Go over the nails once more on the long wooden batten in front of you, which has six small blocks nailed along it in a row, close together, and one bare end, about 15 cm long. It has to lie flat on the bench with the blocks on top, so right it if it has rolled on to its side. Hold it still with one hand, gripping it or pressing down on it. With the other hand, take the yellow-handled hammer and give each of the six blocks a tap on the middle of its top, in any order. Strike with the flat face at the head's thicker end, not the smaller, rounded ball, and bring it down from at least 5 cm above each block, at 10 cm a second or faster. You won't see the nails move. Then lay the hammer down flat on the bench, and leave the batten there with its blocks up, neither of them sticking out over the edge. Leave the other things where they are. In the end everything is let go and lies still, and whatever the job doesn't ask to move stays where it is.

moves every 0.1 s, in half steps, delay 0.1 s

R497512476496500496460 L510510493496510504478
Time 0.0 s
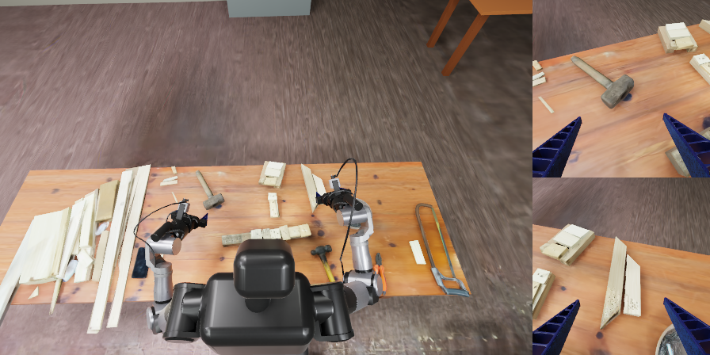C559 R567794407480559578596498526104e585772292 L409795382523557579596500472104e396781270

R497522452492502494460 L521520485491520510478
R492538425487502489465 L531534478487530515488
R489544411483502487484 L540538474487538517500
R486546405483500487494 L540540472485540517500
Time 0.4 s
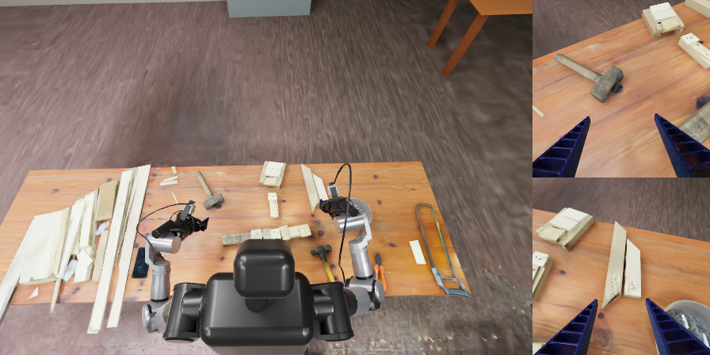C559 R566800393486567572597493525056e585774285 L416800377533565568587506452082e392779272

R488544405485500487500 L540542472485540517500
R488546403483502487500 L540542472485540517500
R488546403483502487500 L540542470483540517500
R486544405483502487500 L540540472485540517500
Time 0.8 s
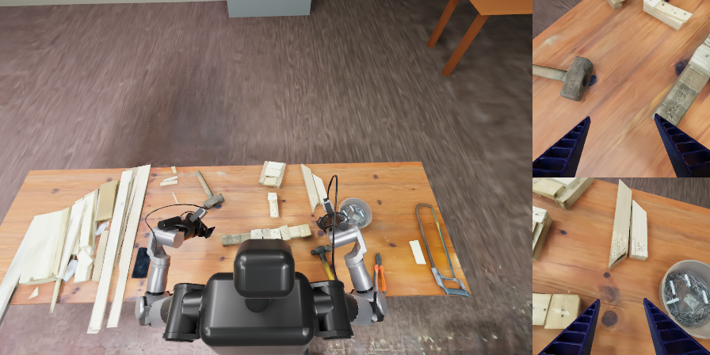C559 R565809374495577564596486525055e585775274 L424809371542577548568509427082e387775278

R488546403483502487500 L540540472485540517500
R486546405485500487500 L540540470485540519500
R488546403483502487500 L540538472485540519500
R486546403483502487500 L540540472485540517500
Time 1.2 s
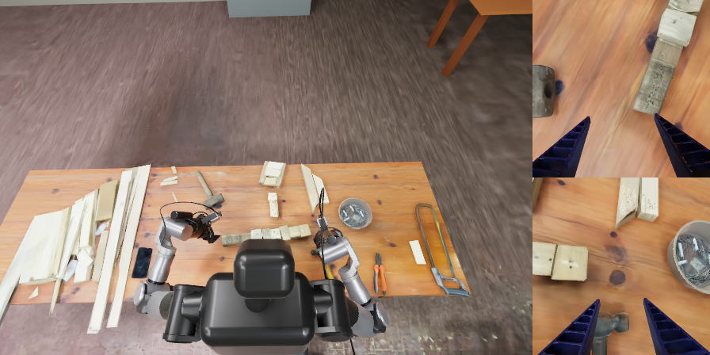C559 R563819354505584554595479525055e584776263 L433818365542587527542508409082e387772287

R486544403483500489500 L540540472485540517500
R487540415485500491500 L534534476487534515500
R490532431487502491500 L529526482489528513500e503478544
R491524451490502493500e503492484 L519520487491518510500e494474534
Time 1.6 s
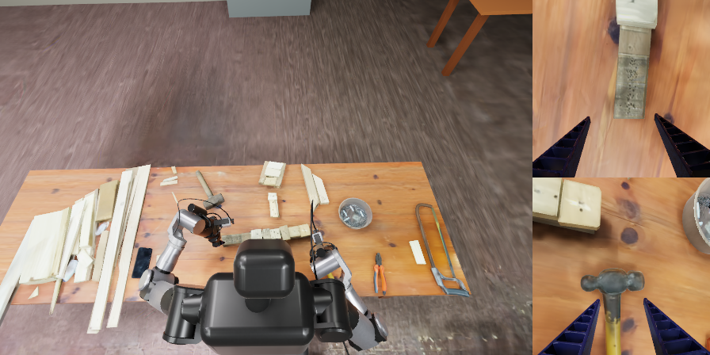C559 R561827337512588545593474526055e582776255 L440825359536593508517502401082e389770296

R492516467494500498500e509490490 L508512492496512506500
R497506484 L504506494498506504500
R500502494
hold
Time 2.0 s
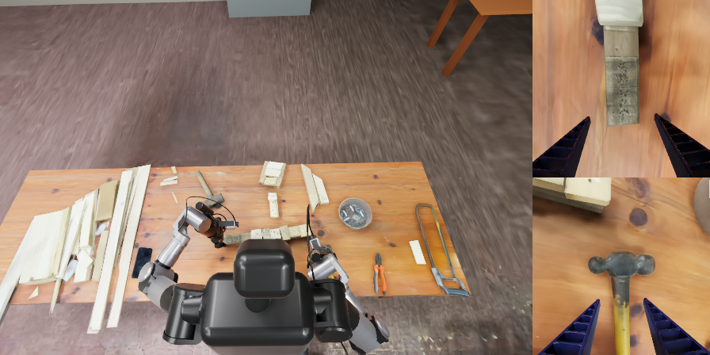C559 R560829333513589543593473527055e582775253 L441826359534594504512500401082e389767300

hold
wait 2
R507536514 L502542498
R514574529500502498500 L502582496
R513570521 L501578486
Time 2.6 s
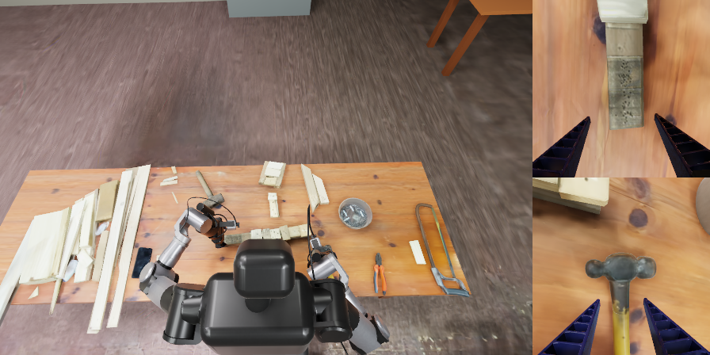C559 R562836336514589543593473526055e582775253 L442834359534594505511501401082e390769299

R505546514 L498552492
R503524510500498500490 L500530498500498498482e494494502
R502516506500498500490 L500518496498498498482e488488503
R502508504500500500460 L494508500498500502460
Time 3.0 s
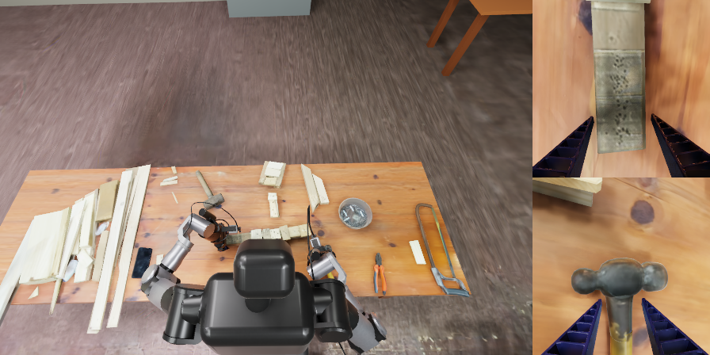C559 R563842338514589543593473526046e581776254 L442842358534594504512500401065e390770297

R500504502500500500460 L498502502500500500460
R500500502500500500467 L498500500500500500460
R500500502500500500467 L498500500500500500460
R500500502500500500467 L498500500500500500460
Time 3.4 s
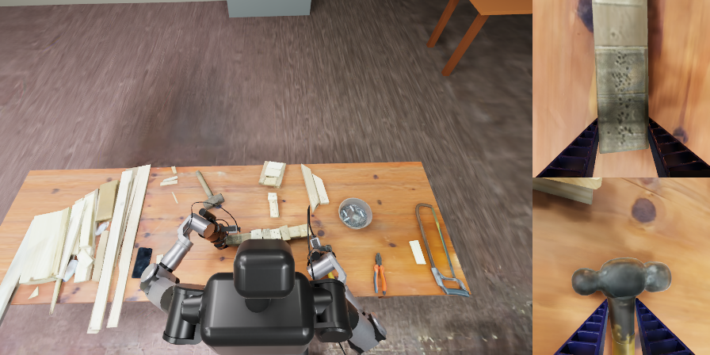C559 R563843338514589543593473526034e581776254 L442842358534594504512500401054e390770298

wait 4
R500480502
R500462500500500502490
R498426508501500514490
R499402510499502524490
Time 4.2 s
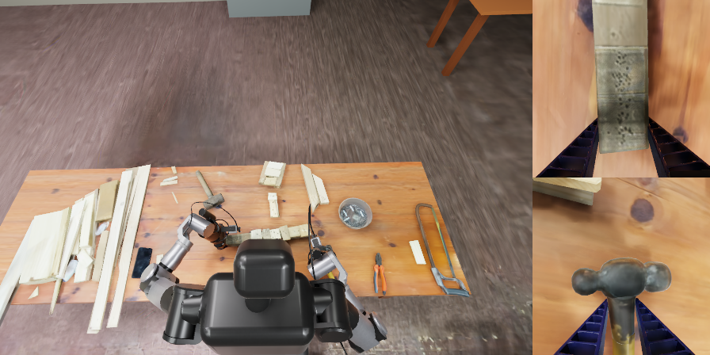C559 R562837336509592539594480526034e583775255 L442842358534594504512500401054e390770298

R501396520500504528490
R497402522500504534490
R490416527498504540490e544466531
R490428533497506542490e544462533
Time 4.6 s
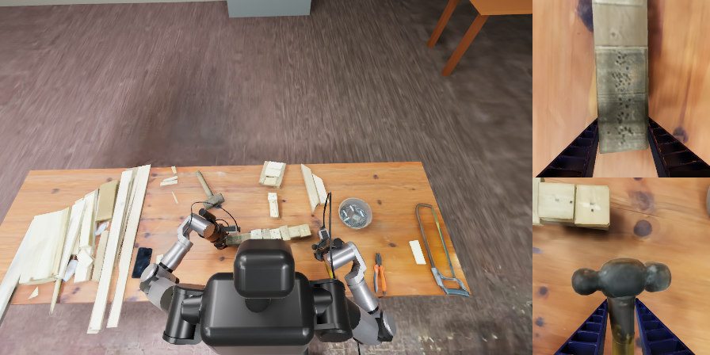C559 R559818339484592536597507525034e589771260 L442842358534594504512500401054e390770298

R486442537495508544490
R482450537493508546490
R478458539493508548490
R476468539493508548490e508492527
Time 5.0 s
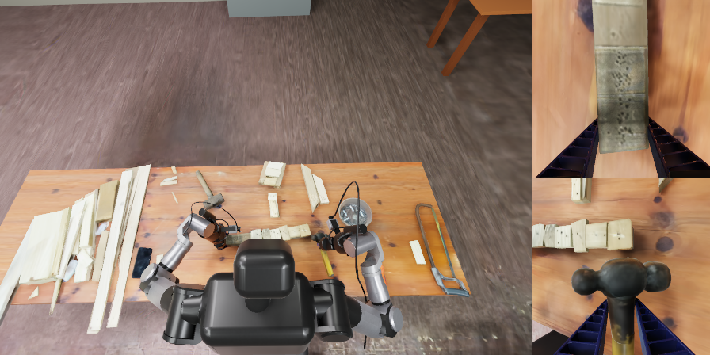C559 R554808346455583532589541519034e593768267 L442842358534594504512500401054e390770298

R474478538493508550490e507494524
R476488537491506548490
R470490536491506550490
R468488538491506550490
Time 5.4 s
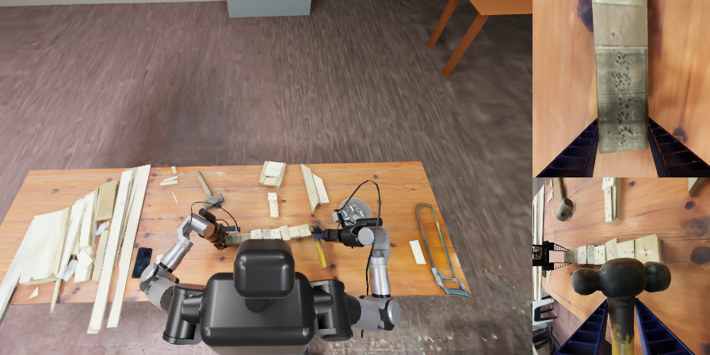C559 R548805353429564530569571512034e592770273 L442842358534594504512500401054e390770298

R468490536491506550490
R468488536491506552490
R472488530491506544490e484508535
R478490527494504536490e490502531
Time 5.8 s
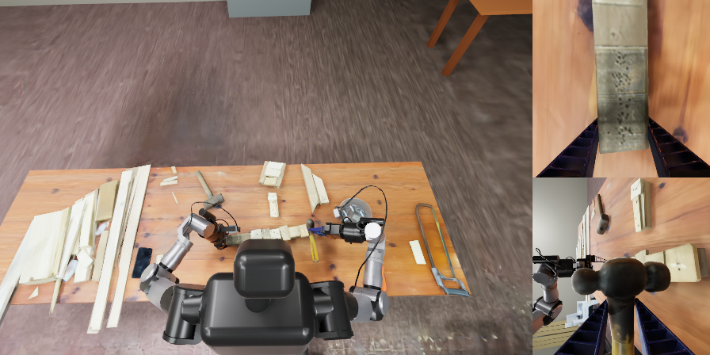C559 R541803360412538530541591503034e587773281 L442842358534594504512500401054e390770298

R487492519497502524490
R489492511497502516490
R494490506499500510490
R496492502
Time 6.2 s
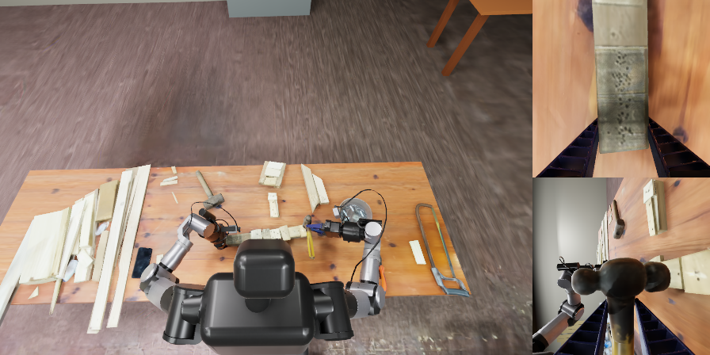C559 R540803362409528531529596500034e585774284 L442842358534594504512500401054e390770298

R496492502
R496492500
R496492500
R498492502
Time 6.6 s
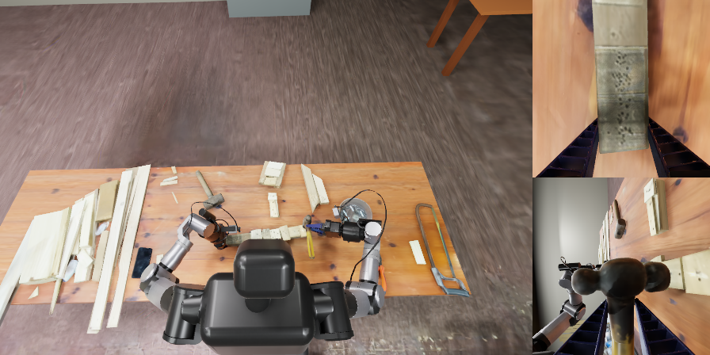C559 R540803362409527531529596500034e585774285 L442842358534594504512500401054e390770298

R498494500
R498496500
hold
hold
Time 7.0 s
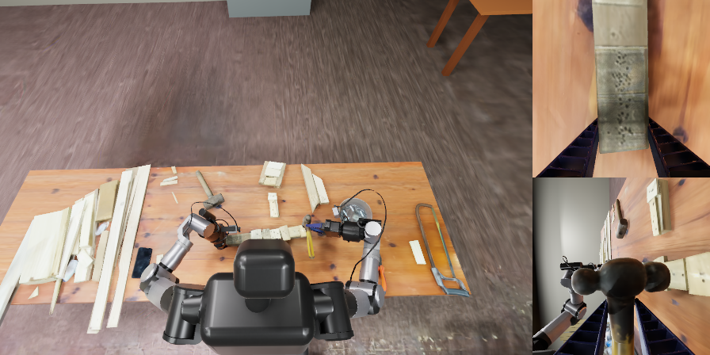C559 R539802363409527530528596501034e584775285 L442842358534594504512500401054e390770298

hold
R502542498500504498490
R504586496500506496490
R502598494
R500580498
R500502502
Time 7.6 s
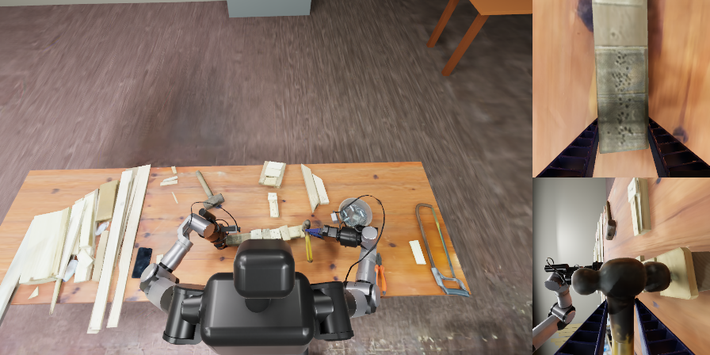C559 R540819362410528533530595501034e582776285 L442842358534594504512500401054e390770298

R500438500
R476416497
R450422493
R433452486
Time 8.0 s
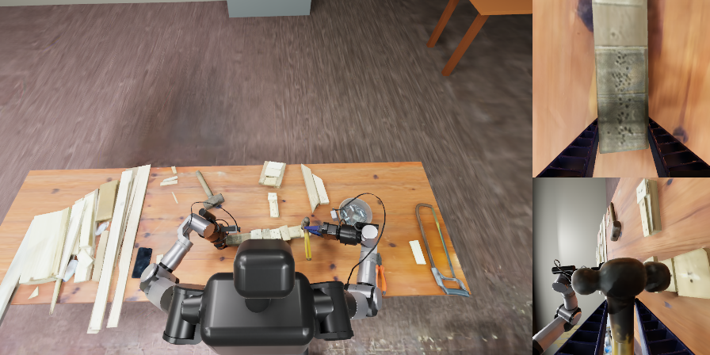C559 R535805361410528533530595499034e583777281 L442842358534594504512500401054e390770298

R430476490e490512471
R456536491e485512487
R486582495
R502594500
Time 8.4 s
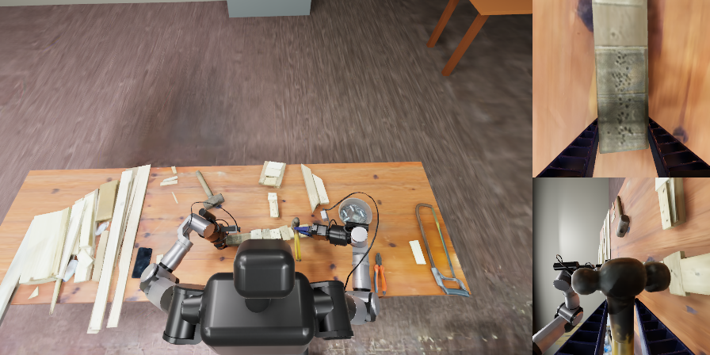C559 R526810360410528533530595501034e580779278 L442842358534594504512500401054e390770298

R500576502
R498504502
R498438500
R480420499
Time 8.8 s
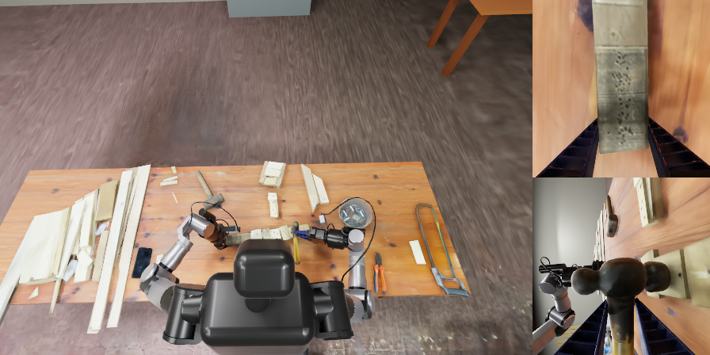C559 R525812360410528532530596499034e578780279 L442842358534594504512500401054e390770298

R458428497
R442460491
R438486492
R462542494
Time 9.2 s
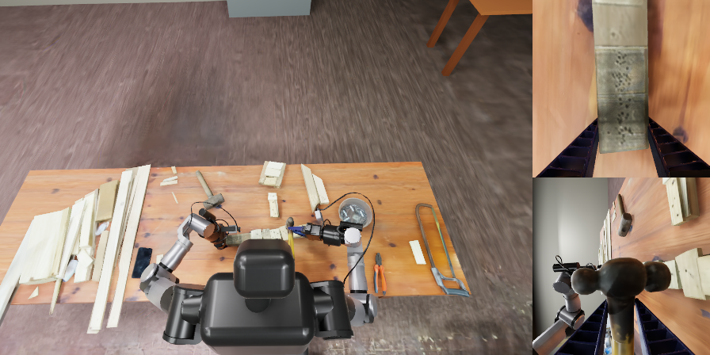C559 R515803359410528533530595500034e577781276 L442842358534594504512500401054e390770298

R488582499
R502594500
R500578502
R498504502
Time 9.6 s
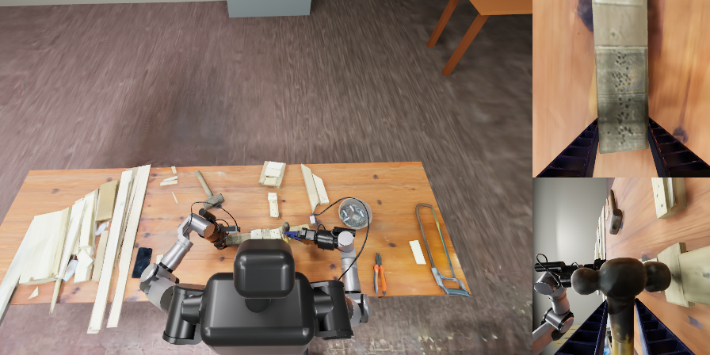C559 R514819359410528533530595501034e574783276 L442842358534594504512500401054e390770298

R498438500
R478416497
R456422493
R439452488
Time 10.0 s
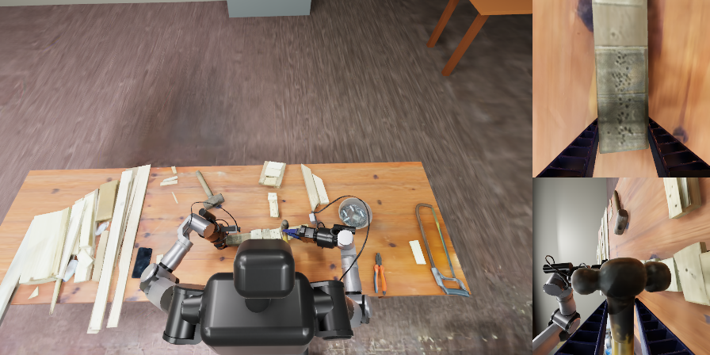C559 R510805358410528533530595499034e574783275 L442842358534594504512500401054e390770298

R434478490
R460494492e476512495
R488496497e486506497
hold
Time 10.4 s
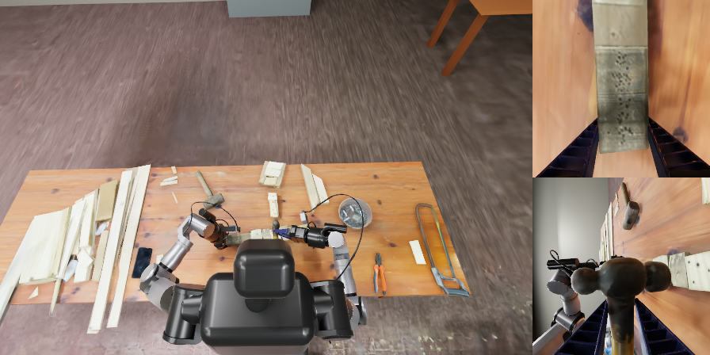C559 R501802357410528532530595501034e571784273 L442842358534594504512500401054e390770298

hold
hold
R500544502
R500584502502500502490
R498594498
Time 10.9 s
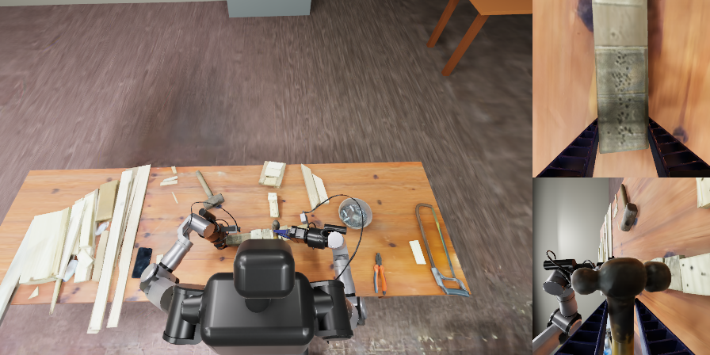C559 R502811357410528533530595502034e570785273 L442842358534594504512500401054e390770298

R498578500
R498502502
R498438500
R478418499
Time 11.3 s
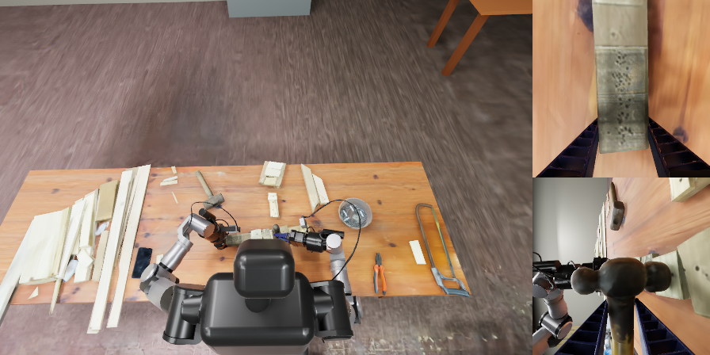C559 R501813357409527533529596500034e567786274 L442842358534594504512500401054e390770298

R458426497
R444454495
R440478494
R462534496
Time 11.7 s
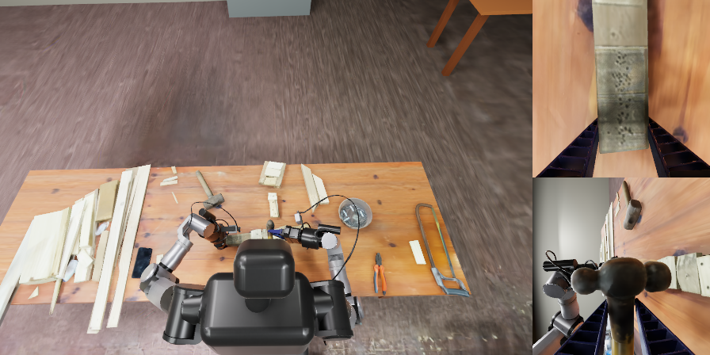C559 R492804356410528533530596500034e567786273 L442842358534594504512500401054e390770298

R486574499
R502592500e496502504
R498580500e499500510
R498508500
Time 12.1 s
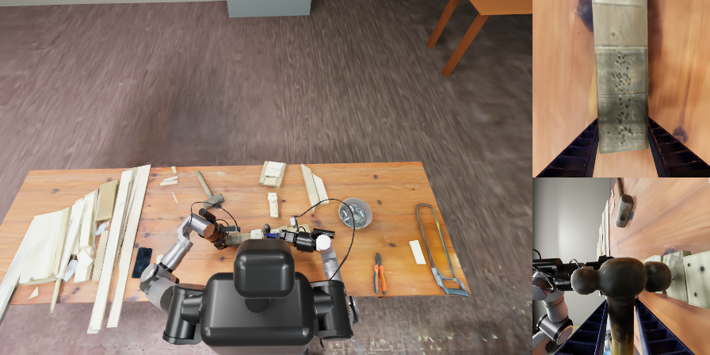C559 R490819356409527533529596502034e565787273 L442842358534594504512500401054e390770298

R498438500
R474416496
R452424495
R436452490
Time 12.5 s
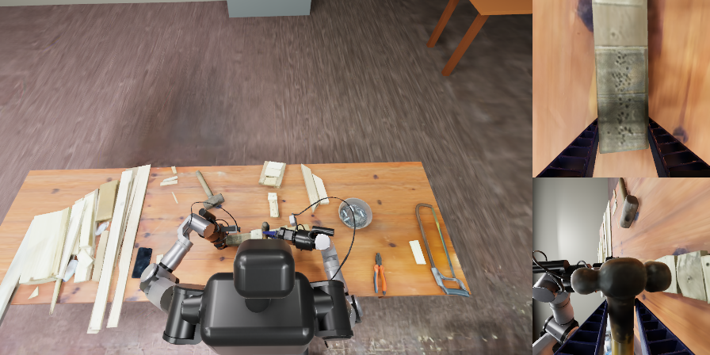C559 R486806356410528533530596500034e565787273 L442842358534594504512500401054e390770298

R430474492
R456532493
R484574499e494502502
R502594502e502500504
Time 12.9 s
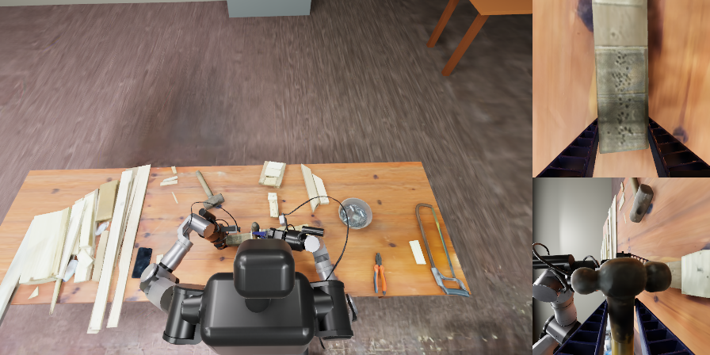C559 R477810355409526533529596502034e562788274 L442842358534594504512500401054e390770298

R500584498
R496504500
R496438500
R498410500
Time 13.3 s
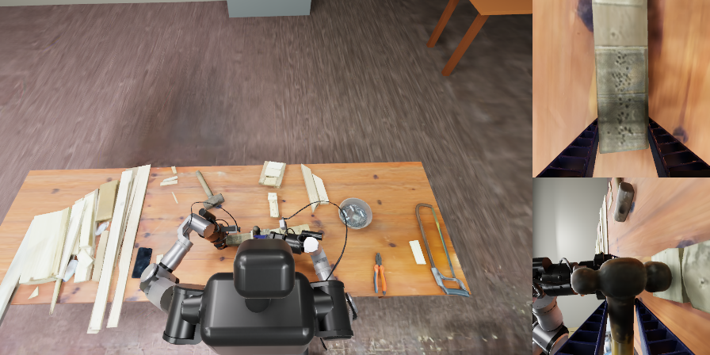C559 R477814355410528533529596500034e563787274 L442842358534594504512500401054e390770298

R498414500e531488512
R498450500e521492509
R496484500
hold
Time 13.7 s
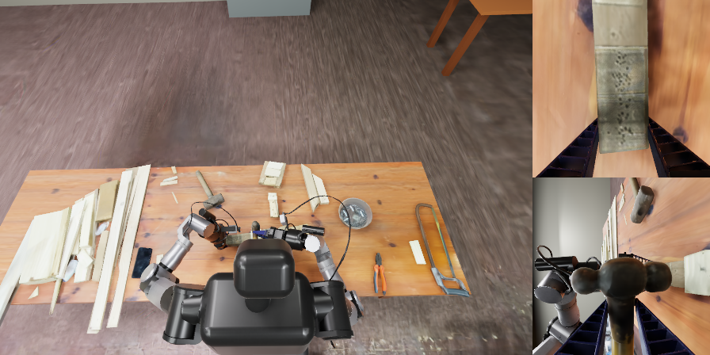C559 R477803355409527533529596501034e569785275 L442842358534594504512500401054e390770298

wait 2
R528502494503498488490
R559504490506496474490
R591504485508496462490
R605504478511496455490
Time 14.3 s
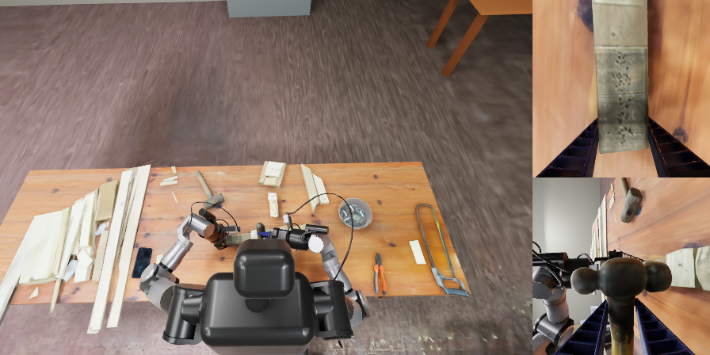C559 R488804353414541531545589504034e577781275 L442842358534594504512500401054e390770298

R614504477511496453490
R614502477511494453490
R615504479511494453490
R613504479511494453490
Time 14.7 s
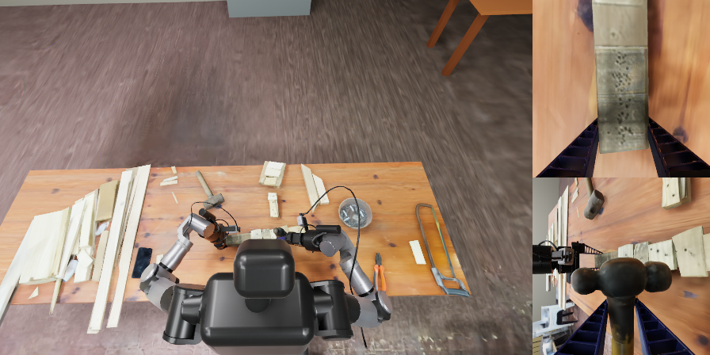C559 R513806347433567532573567513034e591770273 L442842358534594504512500401054e390770298

R613508481511496451490
R613512481509496450490
R609522479509494452490
R609530481509496452490
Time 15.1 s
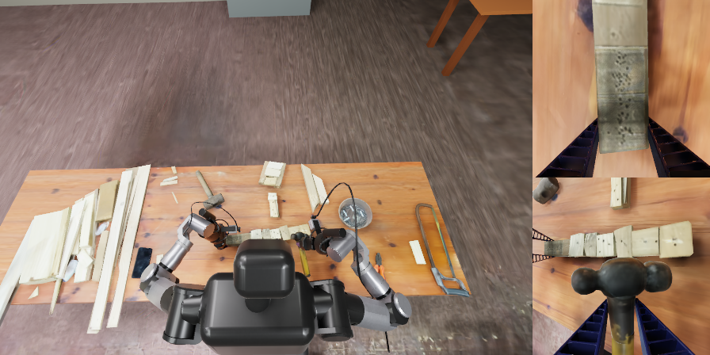C559 R536809343459584535591536520034e601759269 L442842358534594504512500401054e390770298

R605540480509496452490
R599544480509494452490
R581558479507494454490
R567566482507494456490e485522479
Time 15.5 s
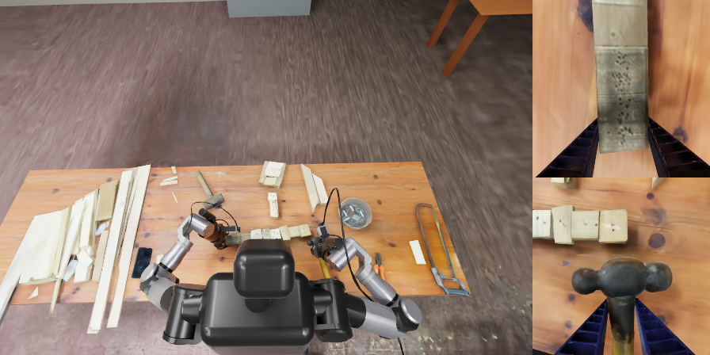C559 R558818340489591540597501524034e602755264 L442842358534594504512500401054e390770298

R539578486504494462490e471546486
R521586491504496468490
R506580496503496476490
R502572496501498480490
